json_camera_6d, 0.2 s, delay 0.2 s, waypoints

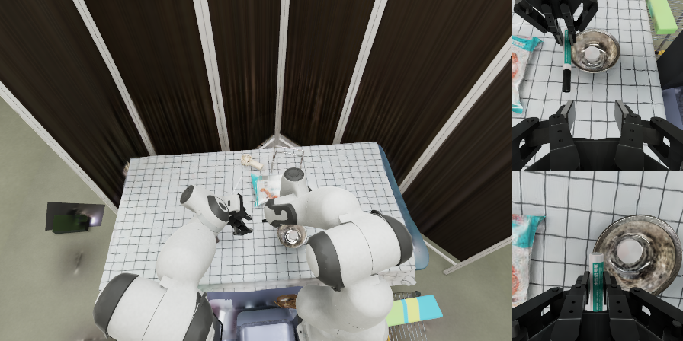R 140 200 1235, 3 57 82, 15 81 -57, 14. L -30 216 1133, 60 42 68, 8 81 -58, 45. Camera 1234, -2 -57 -82
{"right": {"position": [0.140, 0.200, 1.235], "rotation": [0.989, -0.137, 0.062, 0.148, 0.808, -0.570], "gripper": 0.014}, "left": {"position": [-0.030, 0.216, 1.133], "rotation": [0.798, -0.396, -0.455, 0.076, 0.814, -0.576], "gripper": 0.045}}

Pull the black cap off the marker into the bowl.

{"right": {"position": [0.186, 0.219, 1.216], "rotation": [0.992, -0.116, 0.049, 0.123, 0.810, -0.573], "gripper": 0.000}, "left": {"position": [0.033, 0.221, 1.149], "rotation": [0.790, -0.406, -0.460, 0.081, 0.812, -0.578], "gripper": 0.045}}
